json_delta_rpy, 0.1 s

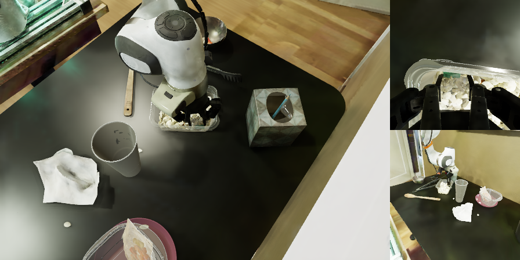R 635 172 39, 9 8 -99, -70 -70 -12, 36. Camera 877 -109 723, -30 34 -89, 75 66 0

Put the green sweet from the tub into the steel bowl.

{"arm": {"grip": 0.36}}
